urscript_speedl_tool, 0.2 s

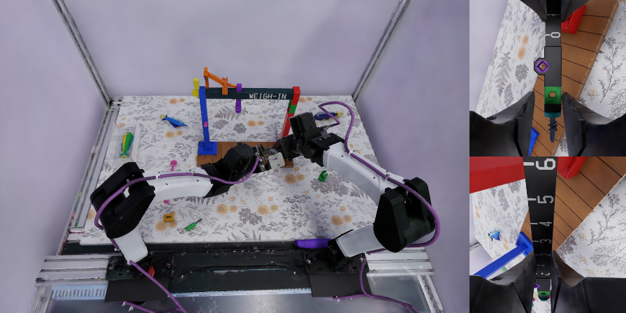R 174 739 558, -9 75 66, 36 64 -68, 16. L 84 741 522, 59 39 70, 36 65 -67, 31. Camera 899, 2 82 57, 100 -2 0

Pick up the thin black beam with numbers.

speedl(in_tool([0.000, 0.003, 0.003, 0.00, 0.00, 0.00]), a=5) # right
rq_move(255) # right
speedl(in_tool([0.000, 0.000, 0.000, 0.00, 0.00, 0.00]), a=5) # left
rq_move(165) # left
